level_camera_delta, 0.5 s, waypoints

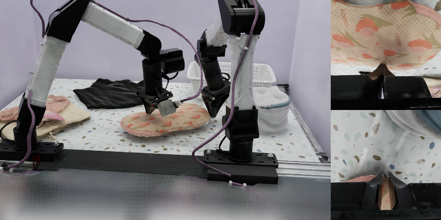R 175 509 1227, 32 94 13, 37 0 -93, 14. L -49 480 1173, 6 98 16, -82 14 -56, 0. Camera 547, 0 37 93, 100 -1 0

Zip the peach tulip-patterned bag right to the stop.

R494502457499537498498 L492515493495500504500
